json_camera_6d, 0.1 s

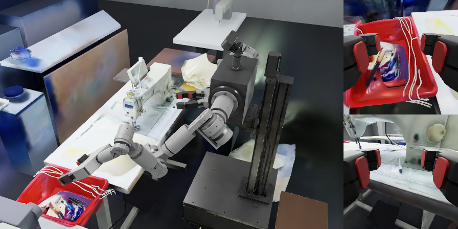R 46 -95 2205, -99 9 7, 0 -57 82, 106. L -483 277 1542, -64 32 70, 53 -48 70, 106. Camera 1363, 0 -83 -56
{"right": {"position": [0.046, -0.095, 2.205], "rotation": [-0.113, -0.819, -0.563, 0.002, -0.567, 0.824], "gripper": 0.106}, "left": {"position": [-0.483, 0.277, 1.542], "rotation": [-0.557, -0.820, -0.136, 0.530, -0.476, 0.702], "gripper": 0.106}}

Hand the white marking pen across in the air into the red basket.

{"right": {"position": [0.041, -0.094, 2.205], "rotation": [-0.115, -0.819, -0.561, -0.006, -0.565, 0.825], "gripper": 0.066}, "left": {"position": [-0.483, 0.277, 1.542], "rotation": [-0.556, -0.820, -0.136, 0.530, -0.476, 0.702], "gripper": 0.106}}
